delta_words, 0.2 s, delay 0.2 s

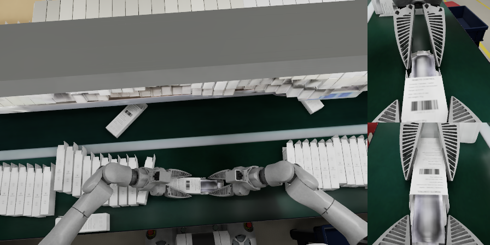R 92 1288 212, -68 73 0, 0 0 100, 50. L -6 1289 212, 77 63 -1, -2 0 -100, 70. Camera 1313, -1 94 35, 100 2 0

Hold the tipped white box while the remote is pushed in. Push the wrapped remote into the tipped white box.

R right 41 up 7 away 2 cw 1 tipright 6 open 12 L right 0 tipaway 0 close 2
